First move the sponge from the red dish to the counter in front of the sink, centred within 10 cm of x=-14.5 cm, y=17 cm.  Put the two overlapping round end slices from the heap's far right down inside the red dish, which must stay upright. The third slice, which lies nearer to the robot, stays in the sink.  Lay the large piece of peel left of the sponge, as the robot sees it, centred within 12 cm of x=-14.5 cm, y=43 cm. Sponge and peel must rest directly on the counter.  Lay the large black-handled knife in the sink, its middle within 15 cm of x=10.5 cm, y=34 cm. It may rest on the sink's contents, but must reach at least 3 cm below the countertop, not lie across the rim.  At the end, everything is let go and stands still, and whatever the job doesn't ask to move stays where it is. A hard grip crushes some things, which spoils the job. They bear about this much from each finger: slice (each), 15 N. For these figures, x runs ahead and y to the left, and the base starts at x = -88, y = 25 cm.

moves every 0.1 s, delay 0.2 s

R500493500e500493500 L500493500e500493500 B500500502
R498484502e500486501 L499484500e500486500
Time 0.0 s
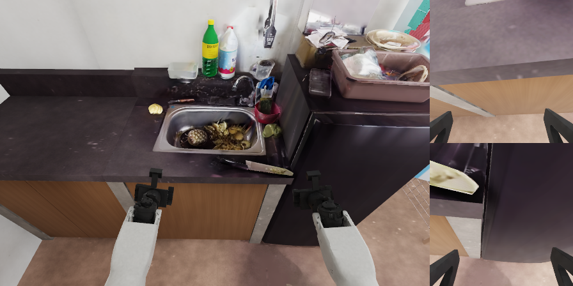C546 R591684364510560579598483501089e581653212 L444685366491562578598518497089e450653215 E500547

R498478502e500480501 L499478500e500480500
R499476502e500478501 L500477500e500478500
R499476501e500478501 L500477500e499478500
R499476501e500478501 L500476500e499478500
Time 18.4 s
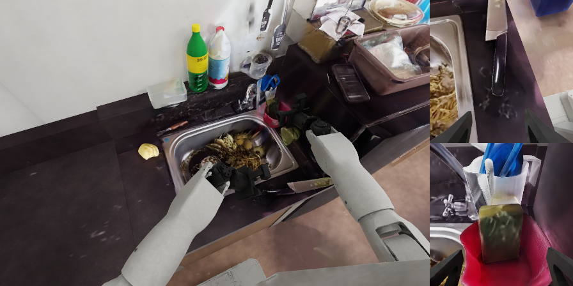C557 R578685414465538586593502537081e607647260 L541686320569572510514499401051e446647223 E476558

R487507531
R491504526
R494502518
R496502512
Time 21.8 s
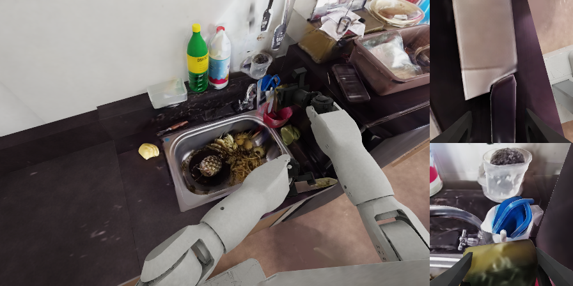C557 R572660419464538585593502538056e608646265 L571710325523597501507500400051e482639250 E476558

L503499499
L502498499
L502498499
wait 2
L505498499500500500460
L509498498500500500460
L508498499500500500464
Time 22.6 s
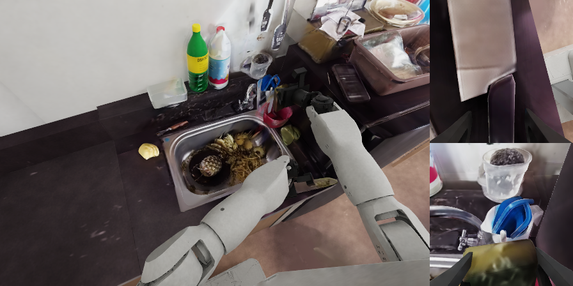C557 R572660419464538585593502538056e608646265 L572710325524597501507499400037e482639250 E476558

L504498499500500500479
L501498500500500500479
L500499500500500500479
hold
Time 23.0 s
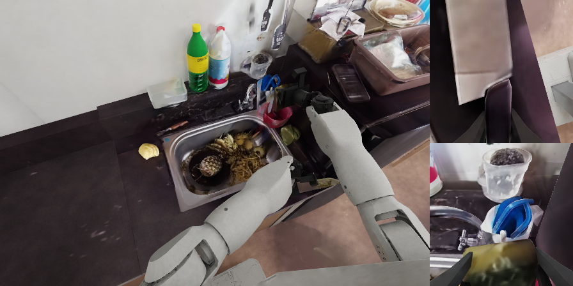C557 R572660419464538585593502538056e608646265 L574710324524597501506500400023e483639249 E476558

hold
L494491500
L488483499
L475478503498498500490e478501498
L463479510497496500490e474500499
L448486521495492500490
L439493523491490501490
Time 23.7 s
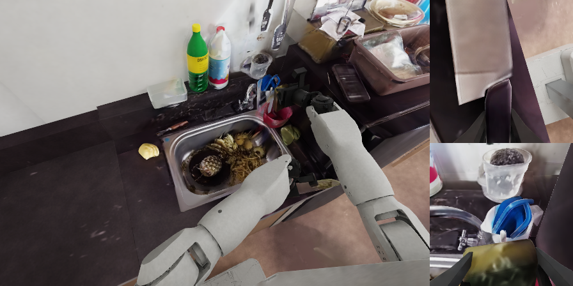C557 R572660419465538585593502538056e608646265 L567704324525597499509496400023e477639250 E476558

L434496530489487501490
L433497535488485501490
L439498534488484500490
L445499531488485500490e495485518
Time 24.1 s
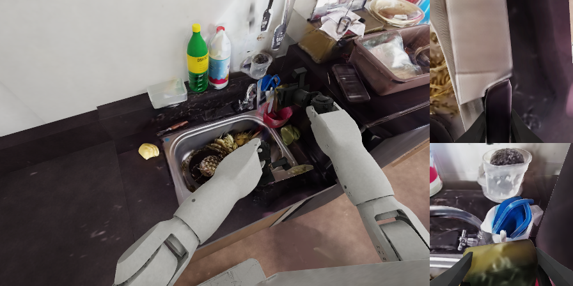C557 R572660419465538585593502538056e608646265 L543703334525596488525481405023e468636253 E476558

L462498522490489500490
L477498516493493500490
L494496508496497500490
L503495503
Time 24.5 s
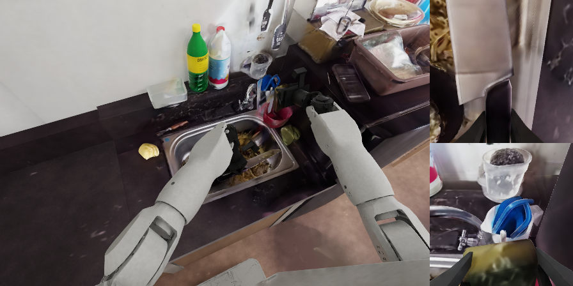C557 R572660419465538585593502538056e608646265 L524704344527594479541469414023e465632258 E476558

L504494501
L503495500
L501496501
L500496501
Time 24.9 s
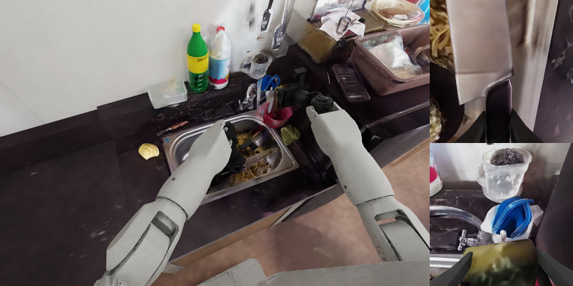C557 R572660419465538585593502538056e608646265 L525704344527594478542468415023e466631260 E476558

L501497501
L501498500
hold
hold
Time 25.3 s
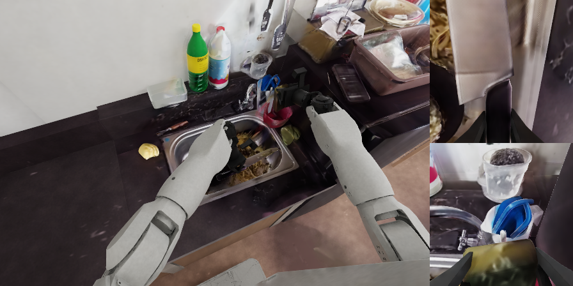C557 R572660419465538585593502538056e609646264 L525703345527594478542468415023e466631260 E476558

R499500491500497500500
R498500481499494499500
R496504461498489498500
R495506448497485498500
R495511439496481496500
R499510459497487495500
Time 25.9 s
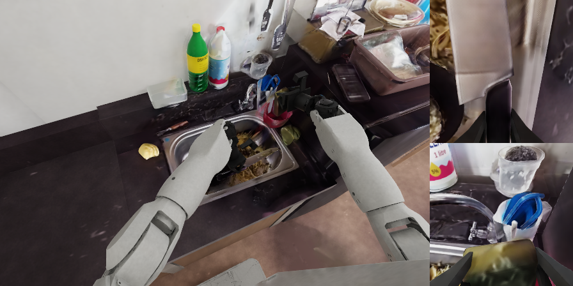C557 R570659406454540580587501549056e616645258 L525703345527594478542468415023e466631260 E476558

R499509458497487494500
R496502470498489497500
R496510456497483493500
R499521443495477488500
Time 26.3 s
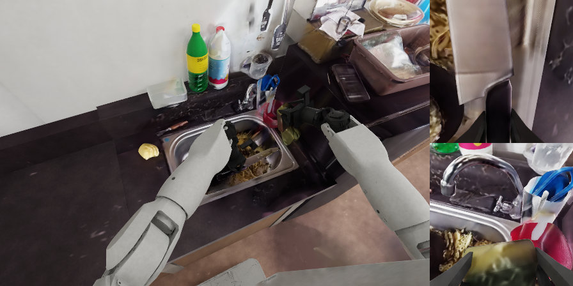C557 R568662390443546568576498565056e630639248 L526703345527594478542468415023e466631260 E476558

R500523439495473484500
R503517463496483488500
R502515466497483488500
R499508476498487492500
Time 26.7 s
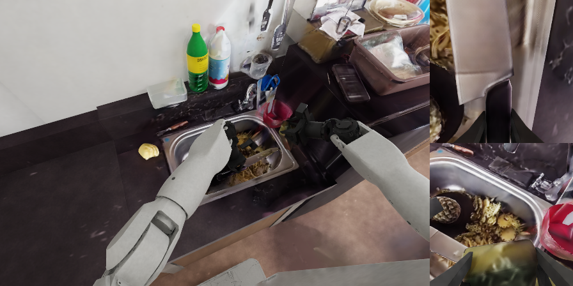C557 R569671371436560547554492584056e644630245 L526703345527594478541468415023e466631260 E476558

R501515468496483489500
R502512478497488491500
R502516470497483488500
R504521461496477483500
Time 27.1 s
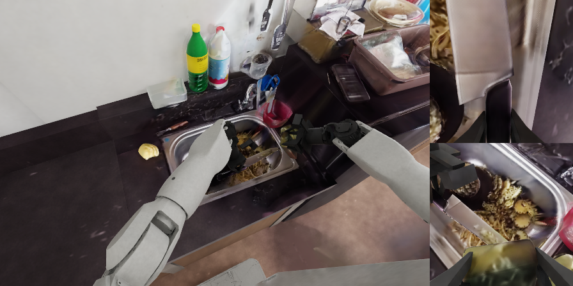C557 R568675361436570532536489593056e653621248 L526703345527594478542468415023e466631260 E476558

R503526451495472480500
R506523454496473479500
R505521457496473480500
R503518464497476481500
